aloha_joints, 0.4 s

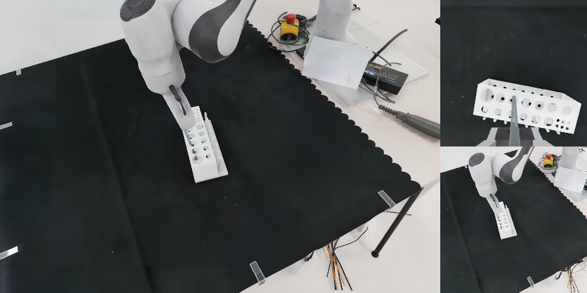R joints 10 35 8 -87 -2 117 62, 659 199 225, -9 2 -100, 0 -100 -2, 7. Camera 763 700 748, -23 -55 -81, -90 44 -4
[0.173, 0.608, 0.137, -1.521, -0.038, 2.043, 1.089, 0.10]

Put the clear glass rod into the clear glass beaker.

[0.182, 0.524, 0.135, -1.560, -0.047, 2.024, 1.112, 0.00]
